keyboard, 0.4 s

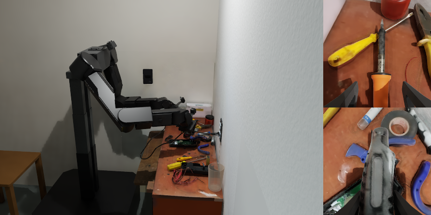R 160 723 1559, 32 84 44, 81 0 -59, 36. L 142 756 1870, 73 67 10, 15 -1 -99, 54. Camera 802, 0 34 94, 100 0 0

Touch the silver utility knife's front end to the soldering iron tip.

R> x36 L> a1 r13 s1 z19
